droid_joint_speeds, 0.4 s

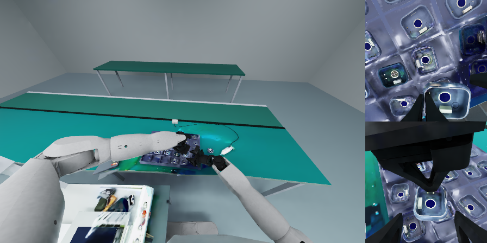R joints -1 -26 30 102 -11 -20 31, 507 10 101, 44 80 -40, 87 -49 0, 56. L joints 69 39 -99 -99 123 45 -50, 535 56 99, 15 -10 -98, -50 -87 1, 4. Torso joints -239. Base. Camera 158 59 777, 72 0 -70, 0 -100 0

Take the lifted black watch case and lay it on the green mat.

[-0.08, 0.04, 0.05, -0.08, 0.02, 0.01, 0.04, 0.36, 0.00, 0.00, 0.00, 0.00, 0.00, 0.00, 0.00, 1.00, 0.000, 0.000, 0.000, 0.000]
